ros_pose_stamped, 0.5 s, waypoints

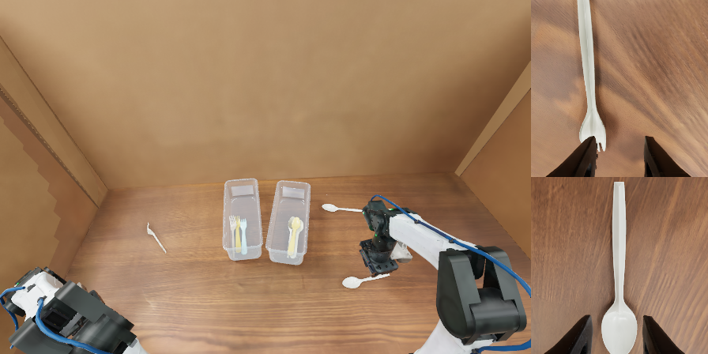R 292 -239 72, -5 -2 -100, -98 -19 5, 31. L 173 552 81, -1 -4 -100, 72 -69 2, 29. Camera -53 73 843, 71 0 -71, -3 -100 -4
right_pose: {position: {x: 0.2916, y: -0.2388, z: 0.0722}, orientation: {x: 0.771, y: -0.636, z: -0.012, w: 0.024}}
right_gripper: {position: 0.0307}
left_pose: {position: {x: 0.1727, y: 0.5519, z: 0.0813}, orientation: {x: 0.919, y: 0.393, z: -0.012, w: 0.015}}
left_gripper: {position: 0.0290}

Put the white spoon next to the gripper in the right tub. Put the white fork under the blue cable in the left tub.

right_pose: {position: {x: 0.2908, y: -0.2387, z: 0.0796}, orientation: {x: 0.763, y: -0.647, z: -0.005, w: 0.009}}
right_gripper: {position: 0.0310}
left_pose: {position: {x: 0.1610, y: 0.5732, z: 0.0792}, orientation: {x: 0.922, y: 0.386, z: -0.006, w: 0.004}}
left_gripper: {position: 0.0300}
